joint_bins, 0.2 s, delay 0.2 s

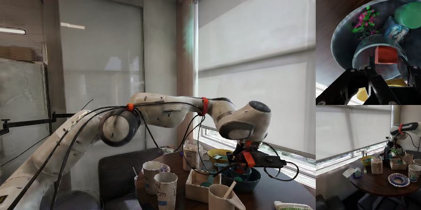R joints -4 44 -18 -60 43 109 -81, 803 -100 82, 31 40 -86, -80 60 0, 41. Camera 161 -556 423, 45 89 -7, 89 -45 -1

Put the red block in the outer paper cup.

128 128 128 128 128 128 128 0
